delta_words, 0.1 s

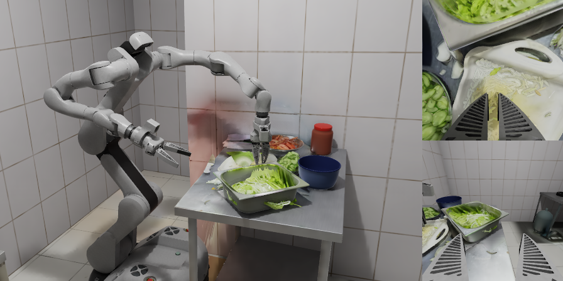R -119 644 1536, 88 35 -33, -35 -1 -94, 119. L 240 776 1803, 0 100 0, -100 0 -4, 20. Camera 828, 0 34 94, 100 0 0

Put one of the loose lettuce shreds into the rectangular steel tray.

R close 1 L down 8 tipaway 0 close 1
